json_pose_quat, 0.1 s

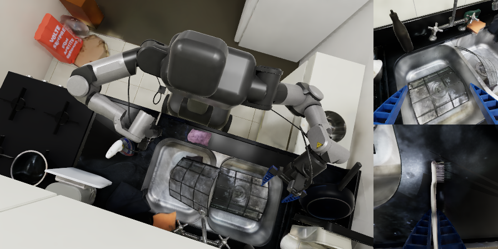R 227 -190 -7, -8 1 -100, -7 -100 0, 8. L 339 415 189, 75 -31 -58, -37 -93 2, 102. Camera 316 23 1099, -15 -5 -99, -30 95 0
{"right": {"position": [0.227, -0.190, -0.007], "rotation": [0.002, -0.999, 0.033, 0.039], "gripper": 0.008}, "left": {"position": [0.339, 0.415, 0.189], "rotation": [0.094, 0.874, -0.165, 0.447], "gripper": 0.102}}

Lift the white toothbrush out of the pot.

{"right": {"position": [0.226, -0.190, 0.022], "gripper": 0.000}}
